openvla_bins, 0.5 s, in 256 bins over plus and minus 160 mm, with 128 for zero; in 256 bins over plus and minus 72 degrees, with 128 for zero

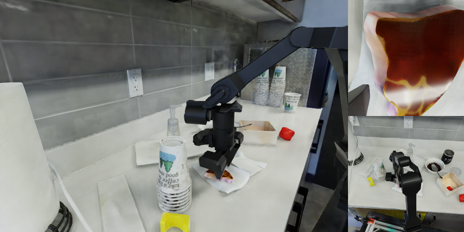R 149 160 550, 9 93 36, 59 -34 73, 65. Camera 367, -4 -95 -31

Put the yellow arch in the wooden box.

123 76 67 121 94 114 197
